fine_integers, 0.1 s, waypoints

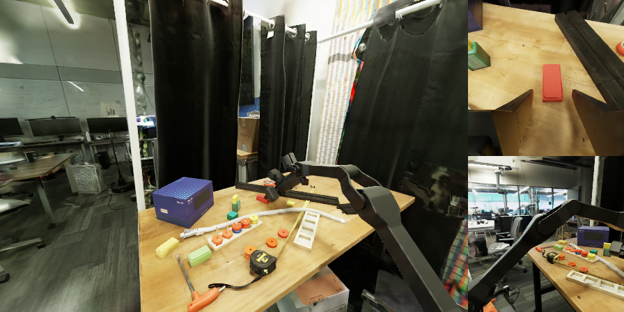R 591 -177 42, 70 14 -70, 18 -98 -1, 52. Camera 97 392 429, 78 -58 -25, -60 -80 -3
59056,-17721,4158,-28075,-2449,-11864,5204

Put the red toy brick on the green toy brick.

60455,-17520,2958,-28245,-2274,-11710,5051
